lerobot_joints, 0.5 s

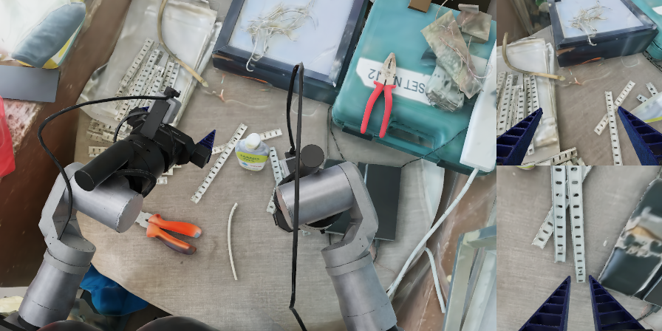R joints -41 -10 33 -81 -25 98 -85, 355 -61 37, 5 4 -100, 63 -77 0, 27. L joints 4 8 1 -119 14 54 96, 434 221 123, 80 -12 -59, -14 -99 2, 103. Camera 182 -12 1037, 23 10 -97, 40 -92 0
{"right_j1.pos": -41.5, "right_j2.pos": -9.8, "right_j3.pos": 32.9, "right_j4.pos": -80.7, "right_j5.pos": -24.9, "right_j6.pos": 98.3, "right_j7.pos": -85.3, "right_grip.pos": 26, "left_j1.pos": 3.9, "left_j2.pos": 8.1, "left_j3.pos": 0.8, "left_j4.pos": -119.4, "left_j5.pos": 14.1, "left_j6.pos": 54.3, "left_j7.pos": 95.8, "left_grip.pos": 100}

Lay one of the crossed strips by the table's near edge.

{"right_j1.pos": -41.2, "right_j2.pos": -8.8, "right_j3.pos": 33.2, "right_j4.pos": -76.1, "right_j5.pos": -23.7, "right_j6.pos": 93.9, "right_j7.pos": -87.3, "right_grip.pos": 26, "left_j1.pos": 3.9, "left_j2.pos": 8.1, "left_j3.pos": 0.8, "left_j4.pos": -119.4, "left_j5.pos": 14.1, "left_j6.pos": 54.3, "left_j7.pos": 95.8, "left_grip.pos": 100}
